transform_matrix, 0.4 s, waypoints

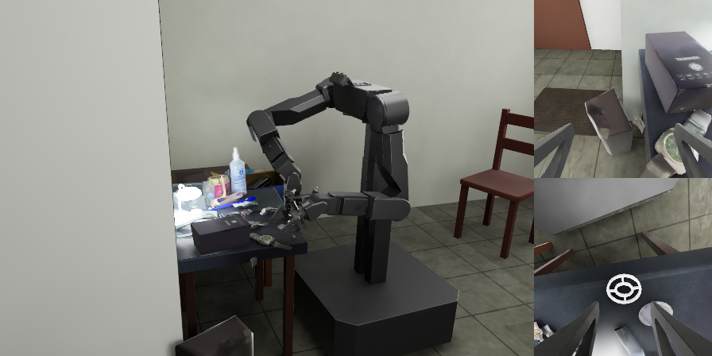R 293 28 38, 0 0 -100, 32 95 0, 51. L 438 230 97, 92 1 -39, 0 -100 -2, 99. Camera 986 1638 832, -32 -88 -34, -94 34 0
right matrix: -0.947 0.322 0.000 0.293 0.322 0.947 0.001 0.028 0.001 0.001 -1.000 0.038; gripper: 0.051
left matrix: 0.392 -0.004 0.920 0.438 -0.022 -1.000 0.005 0.230 0.920 -0.023 -0.392 0.097; gripper: 0.099

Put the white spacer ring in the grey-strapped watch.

right matrix: -0.947 0.323 -0.001 0.289 0.323 0.947 -0.002 0.027 0.000 -0.002 -1.000 0.024; gripper: 0.052
left gripper: 0.098
